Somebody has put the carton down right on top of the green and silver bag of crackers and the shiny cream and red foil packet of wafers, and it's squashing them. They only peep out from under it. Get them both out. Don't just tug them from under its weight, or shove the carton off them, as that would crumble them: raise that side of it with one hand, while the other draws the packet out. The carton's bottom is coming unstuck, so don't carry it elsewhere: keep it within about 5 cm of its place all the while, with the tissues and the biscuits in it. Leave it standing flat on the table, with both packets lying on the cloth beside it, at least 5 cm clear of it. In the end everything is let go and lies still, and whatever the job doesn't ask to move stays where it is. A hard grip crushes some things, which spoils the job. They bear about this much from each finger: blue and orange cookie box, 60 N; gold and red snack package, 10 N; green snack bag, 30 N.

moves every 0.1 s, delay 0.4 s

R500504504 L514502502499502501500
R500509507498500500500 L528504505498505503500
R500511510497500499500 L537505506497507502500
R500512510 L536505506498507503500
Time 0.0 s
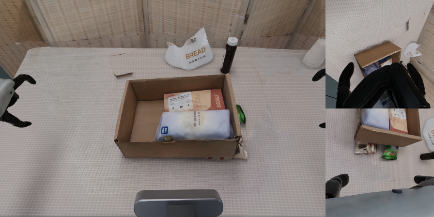C554 R579607327461585535500462593095e614536252 L408619339553575538507451587095e379550260

R499512510498500500500 L536505506498506503493
R499512510497500500500 L537505506498506502493
R499511511497499499500 L537504506498507502495
R500512510497499499500 L537505505498507503500
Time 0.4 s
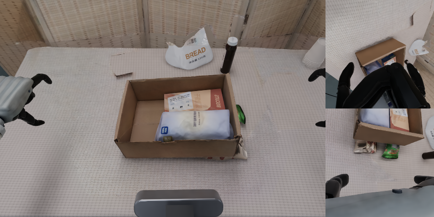C554 R579611330461586533499464593095e614538255 L419621341551580532516454588095e380552264

R500512510 L537505505498506503500
R500513511498500500500 L537505505497506502500
R500512511497500499500 L537504506498507503500
R500512510497500499500 L537504506499507503500
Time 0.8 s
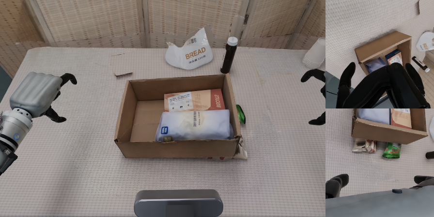C554 R579616334462588529498468595095e614541259 L433623344549583525527458587089e382556271

R499512510497500500500 L537505505498507503494
R499512510 L537505505498507503494
R499511511498500499500 L537504505499507503495
R500512511497500499500 L537505505499507504500
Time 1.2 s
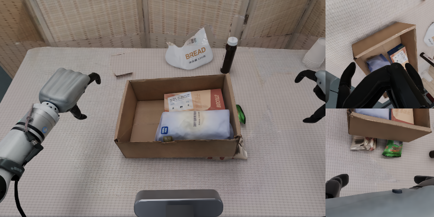C554 R579621339463589526498471596095e614543263 L447625346547586519536462585089e386559280

R500512511497499499500 L536505506499507504500
R500513510 L536504506499507503500
R499512510498500500500 L536505506500507504500
R499512510497500500500 L536505505500507504500
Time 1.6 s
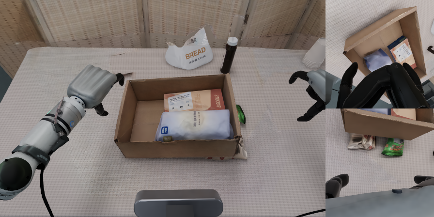C554 R579625342463590523498474597095e613545266 L460627348543589513545466582081e391562288

R499511511 L537505505499507504494
R499512510497500499500 L536505506500507504494
R499512510497500499500 L537504505500507504495
R499511511498499500500 L536505505500507504500
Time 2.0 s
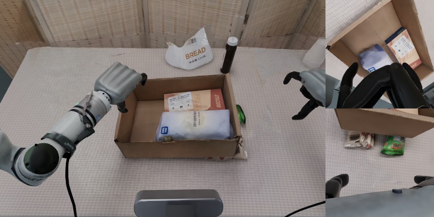C554 R579630347464591520497478597095e612548270 L475629351538592508556470577080e401564298

R500512510498499500500 L536504505500507504500
R500512511497500499500 L535505505500507505500
R499512511497500499500 L536505505501507504500
R499511510 L536505505501507504500
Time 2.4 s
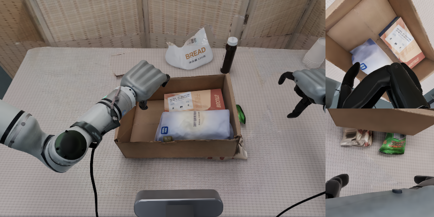C554 R578635351465592516497481598095e611550274 L490631354533594505565474571072e412564305

R499512510498500500500 L536505505501508504493
R499512510497500500500 L536504505501508504493
R499512511497499499500 L535505505501507505500
R499512510497499499500 L536505505501507505500
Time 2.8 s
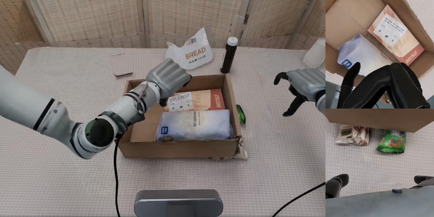C554 R578640356466593514496484599095e609553278 L503634357527596502573478565072e423563310

R499512510 L537505505501508504500
R500512510497500500500 L536505505501508504500
R499512510497500499500 L535506504502507504494
R499511509 L533505504502507504494
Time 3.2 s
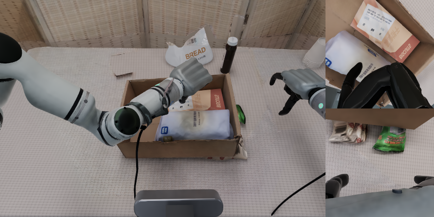C554 R578645360467594510495488599095e607555281 L517636359520598501581482556065e435562312

R499509505498500500500 L522504501501505503500
R501507504 L517502502501504502500
R500506505498499499500 L518503503501504502500
R499506504 L518503502501504502500
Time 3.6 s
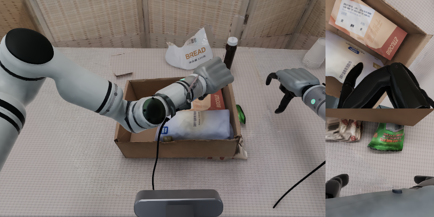C554 R577649364468594507495491599095e605558284 L531638362515599502587486547059e445562313

R499505504 L515502501500503502500
R500505503 L511502501500502501500
R500504502 L509501501501502501500
R500503502 L508502500
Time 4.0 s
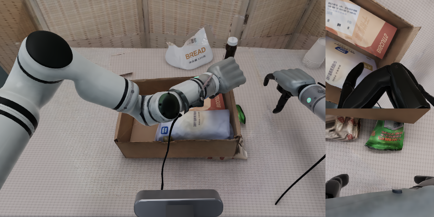C554 R578651366469595505494493600095e604559286 L538639363512599503590488543059e451563312

R499503502499500500500 L508501500500502501500
R499503502 L507502500
R499503502 L508501501501502501500
R500503501 L507501500
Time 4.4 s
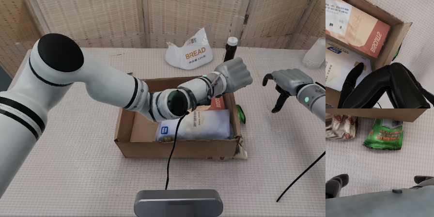C554 R578653367469595505494493600095e603560286 L541639364511599503591489541059e454563312

L503500499
hold
hold
hold
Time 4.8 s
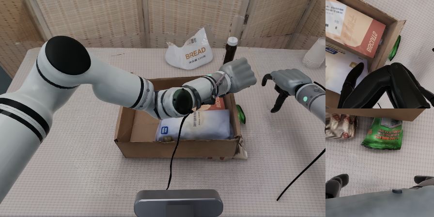C554 R578654368469595504495494600095e603561287 L544640364509600504592490538059e456564311

hold
R499501501499500500500 L501508501500500500491
R498503502 L502517501500500500491
R497504502499500499500 L502524499499500500492
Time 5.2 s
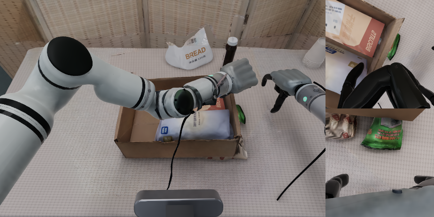C554 R578654368469595504495494600095e603561287 L544640364509600503592490538059e457565311

R497505501 L502524498
R497505502499499500500 L502523499500500500494
R498506502 L502523499500500500495
R497506503498500499500 L501515498500500500460
R495506503 L500506499500500501462
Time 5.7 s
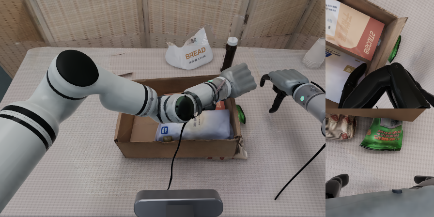C554 R576655369469595503494495600095e602562288 L545647365510599503592490538046e458571309

R496506503 L499504498499500501487
R498507502499499500500 L499504498499500500491
R497506503 L499504498499500500491
R497506503498499499500 L499504498499500500491
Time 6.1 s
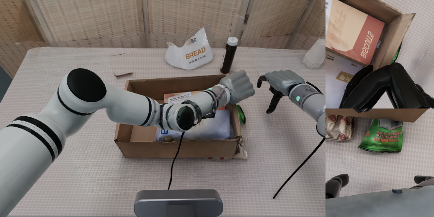C554 R575657370470595501494497600095e600563289 L546652365510599504592489538015e459576308

R495506503 L499504498
R497506503 L498504498
R497507502 L495497498498500498491
R497506502498500499500 L492490498498500496491
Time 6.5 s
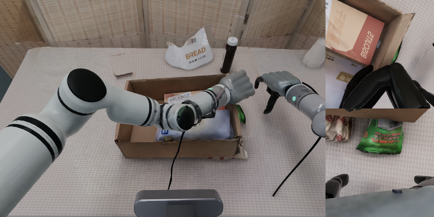C554 R573660371470595499492499600095e599565291 L546651365510599505592489538014e459576308

R497506502 L491486500498499494491
R497506503 L491482503498498493491
R497507502499499500500 L490482503498499493491
R497506503 L490483502499499493491
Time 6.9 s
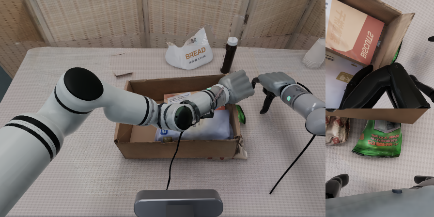C554 R572662372471596498492500600095e597567292 L545650364512599504592488537014e456576309

R498503502 L493490502499499495491
R497502502499500500500 L493491502499499496491
R497502502 L493490502499499496491e490494502
R498503502 L493489502499499496491
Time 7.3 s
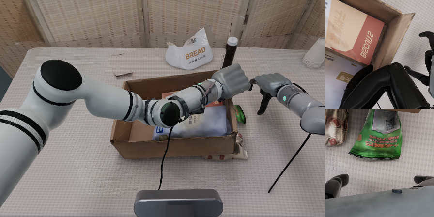C554 R571665373471596496492501600095e595568294 L542644364520598503591481537014e450574310

R499502500 L495494502
R499501501 L496495501499499498491
R499501501499500499500 L496494502499499497491
R499502501 L495493503499499497491
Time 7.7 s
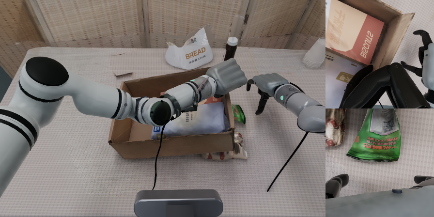C554 R570666374471596496492502600095e594569294 L539639364525597502589476537014e444573311

R499502501 L496493502499499497491
R500502500 L496493502499499497491
L496494502
L498496501
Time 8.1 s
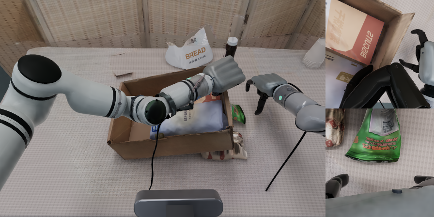C554 R569666374472596495491503600095e593570295 L538638364528596502589474537014e442572311

L499498501
hold
hold
hold
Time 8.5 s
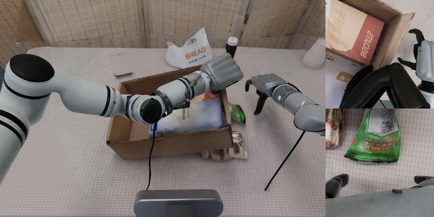C554 R569667374472596495492503600095e593570295 L537636364530595502588472538014e440572311

hold
R490502497500504503500 L498497501500500498491
R481504494500508505500 L497496501
R472506492499509506500 L497496500500500498491
R473505494500510506500 L497496500
R475506497500506504500 L497496500500500498491
R477507499 L497495500
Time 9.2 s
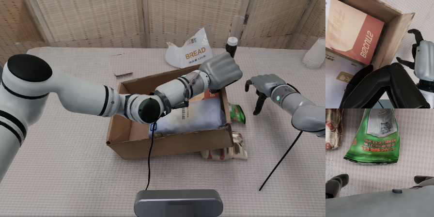C554 R567667374470595496495503600095e592570296 L537635365531595502588471538014e439572311

R486503501 L498497501
R490505502
R491507502
R491506500
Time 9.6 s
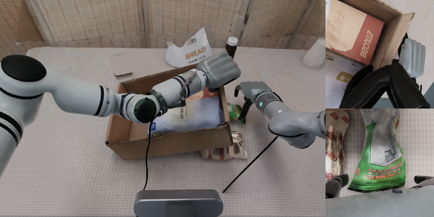C554 R555671371464593498504504600095e586574299 L535633364533594501587469538014e437572311

R495505502
R497506503
R495507501
R497504501
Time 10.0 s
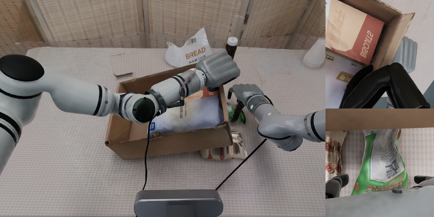C554 R552673371464593498504504600095e583577300 L535633364534594501587468538014e436572311

R497504501
R497505501
R496506500
R497505500
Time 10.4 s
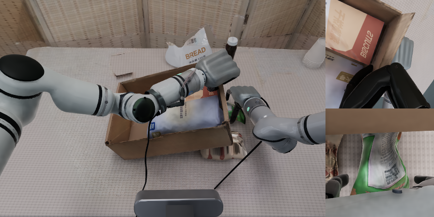C554 R550676371464593498505504600095e581580300 L535633365534594501587468538014e436572311

R499502500501501500460
R500500500500501500460
R500499500500500500460
R500500500500500501460
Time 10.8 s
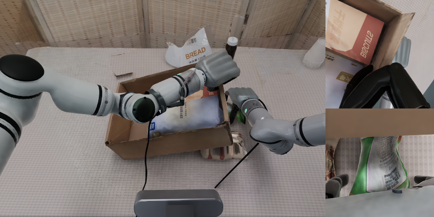C554 R549678371464593498505504600095e579581300 L535633365534594501587468538014e436572311

R499500500500500501460
R500500500500500500460
hold
hold
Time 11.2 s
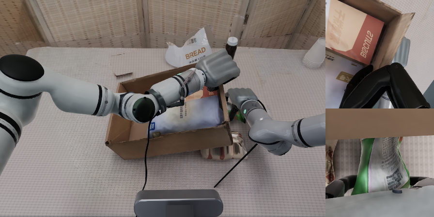C554 R549678371464593499505503600066e579582300 L535633365534594501587468538014e436572311

hold
hold
R510497500
R520495500
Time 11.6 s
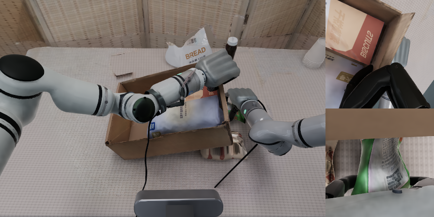C554 R549678371464593499505503600066e580582299 L535633365534594501587468538014e436572311

R530495501500501499490
R532497499500502500490
R533499498500502500490
R535500498500503499490
R535500498500503499490
R536500499500503499490
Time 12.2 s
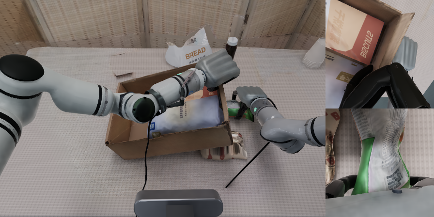C554 R559676372463593499507503600066e585580297 L535633365534594501587468538014e436572311

R536499499500503499490
R535499499500503499490
R535499499500503499490
R535499499501503499490
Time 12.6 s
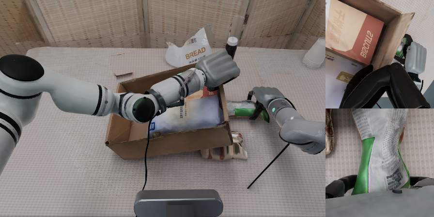C554 R573677371463593501512504599066e591579294 L535633365534594501587468538014e436572311

R535499499501504499490
R532500499500503499490
R521499500
R518500500500501499490
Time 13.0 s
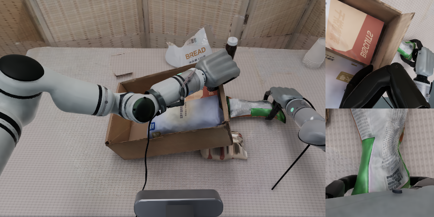C554 R587676371463593503517503599066e595579290 L535633365534594501587468538014e436572311

R517501500
R518501499
R513501499500500499490
R506501500
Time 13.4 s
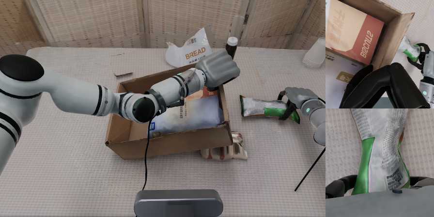C554 R597676370463593504520503598066e598580287 L535633365534594501587468538014e436572311

R505501500
R506502499
R509502499
R507502499
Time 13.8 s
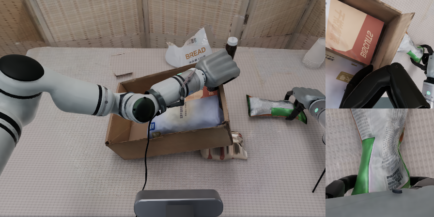C554 R603677370464593505521503598066e599581286 L535633365534594501587468538014e436572311

R507502500
R507502500
R505501499
R502501499
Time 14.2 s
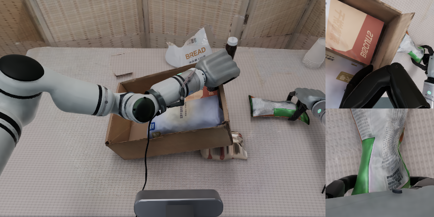C554 R605677370464593505521503598065e599582285 L535633365534594501587468538014e436572311

hold
hold
hold
hold
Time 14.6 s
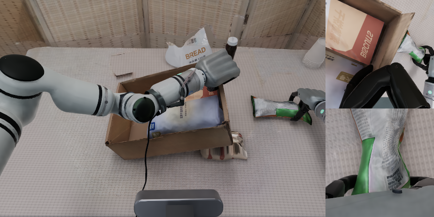C554 R607678370464593505521503598065e599583285 L535633365534594501587468538014e436572311

R501500500500500500531
R501501500500501500531
R501500500500500500521
R499498500500500501506
R501486499
R501474498499499501500
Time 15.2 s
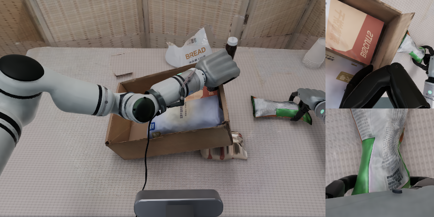C554 R607678370464593505521503598081e599582285 L535633365534594501587468538014e436572311

R497467497499498504500
R492469493498497504500
R482480485496496505496
R475488481496496506500
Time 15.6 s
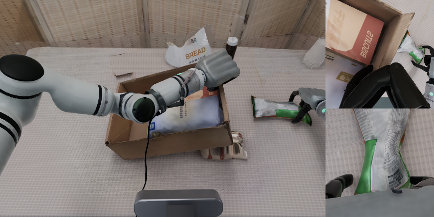C554 R607673369464593504520504598083e601577284 L535633365534594501587468538014e436572311

R470495478495495506494
R471496479495496506494
R473497479495496506493
R472498478495496506494
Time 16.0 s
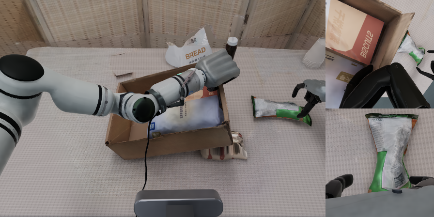C554 R601663364458591498514509599083e606565282 L535633365534594501587468538014e436572311

R470499480495496505493
R468500483496497505500
R467503488496497504500
R468505491496498504500
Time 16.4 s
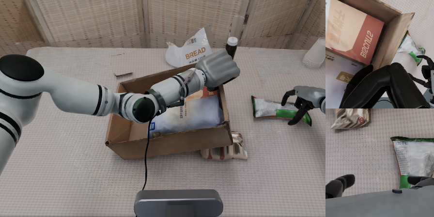C554 R590662355451587489507517598075e607560281 L535633365534594501587468538014e436572311

R468506495497498504495
R469508496498498503495
R470508498498499502500
R472507498498499502500
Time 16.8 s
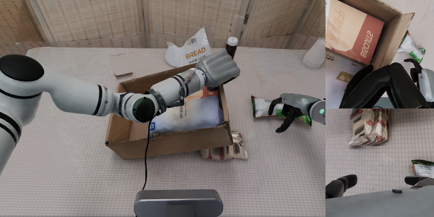C554 R577663350447583482502523597071e606558283 L535633365534594501587468538014e436572311

R483504498
R486504498499500501500
R485505499498500501500
R481504498
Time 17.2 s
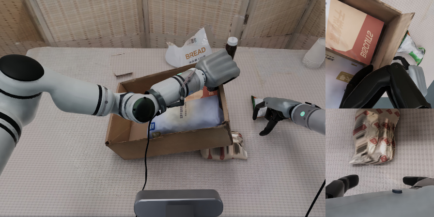C554 R567666349446581478499525597066e602559288 L535633365534594501587468538014e436572311

R490503499499499501500
R492502499499499501495
R492502500500500501495
R491502499
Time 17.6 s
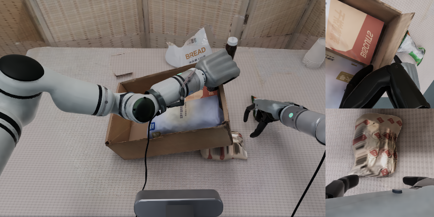C554 R560668348445580476498527596066e599560291 L535633365534594501587468538014e436572311

R492502498499500501500
R492502499
R492502499
R494502499499499501500
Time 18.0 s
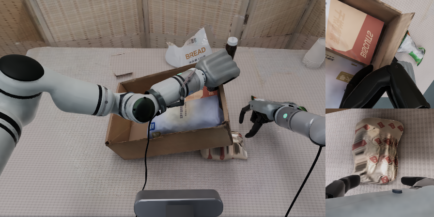C554 R557669348444579475497528596061e597561293 L535633365534594501587468538014e436572311

R496501500
hold
hold
hold
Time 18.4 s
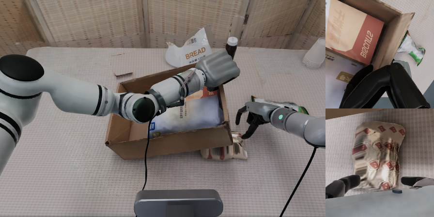C554 R554669347443578474496529596061e596561294 L535633365534594501587468538014e436572311

R497501500
R495502501
R495502501
R496502501
R496503501
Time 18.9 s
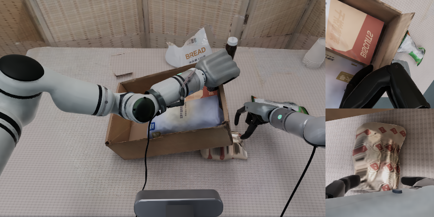C554 R554670347443578473495529596061e596562294 L535633365534594501587468538014e436572311

R495503501
R496503501
R496503501
R496502501
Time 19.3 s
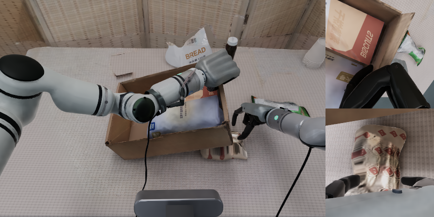C554 R551671347443578473495529595061e595563295 L535633365534594501587468538014e436572311

R496502501
R496503501
R496503500
R496503501
